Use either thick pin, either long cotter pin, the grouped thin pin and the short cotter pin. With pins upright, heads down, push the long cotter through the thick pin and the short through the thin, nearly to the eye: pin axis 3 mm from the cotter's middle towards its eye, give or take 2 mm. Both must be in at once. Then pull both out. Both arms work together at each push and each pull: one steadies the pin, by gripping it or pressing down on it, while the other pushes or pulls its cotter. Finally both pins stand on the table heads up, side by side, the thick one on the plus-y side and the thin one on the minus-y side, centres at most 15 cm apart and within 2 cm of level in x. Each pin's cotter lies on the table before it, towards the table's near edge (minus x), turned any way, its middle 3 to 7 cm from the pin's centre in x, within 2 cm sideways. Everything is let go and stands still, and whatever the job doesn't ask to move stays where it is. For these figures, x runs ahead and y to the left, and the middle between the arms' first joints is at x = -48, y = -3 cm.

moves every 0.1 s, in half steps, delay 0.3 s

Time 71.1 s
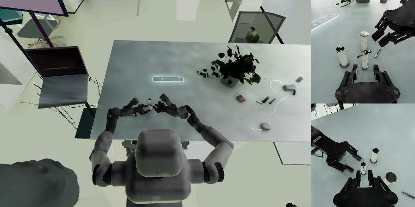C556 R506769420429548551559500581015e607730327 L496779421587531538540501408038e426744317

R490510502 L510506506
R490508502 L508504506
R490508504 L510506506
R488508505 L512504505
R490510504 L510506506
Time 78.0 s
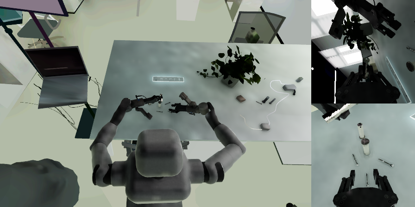C556 R537769419421551533546514588043e617721324 L521744423592512536477593527013e426736327

R485424515484500507500e481490529 L500500500565508525490
R485428515486500507500e481490527 L500502500559508523490
R483426515486498509500 L500500498559508523490
R485426515482498509500 L500500500565508527490
R487432515484500507500 L500500500559508523490
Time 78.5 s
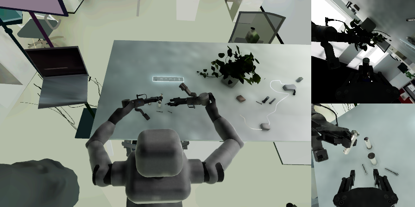C556 R534754421418551525544529585043e615717329 L521745423592512536464562570013e422732329

R481446515488500505500 L500498500531506511490
R473456513488498505500 L500502500506502504490
R480474509492498504500 L498502502
R480494507
R478510507
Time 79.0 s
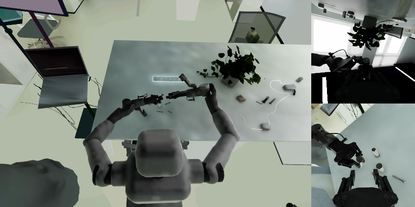C556 R529738424414549517540543581043e610712337 L522744422593512536463522590013e419729330

R472510503
R480510505
R484508505
R488508505
R488508503
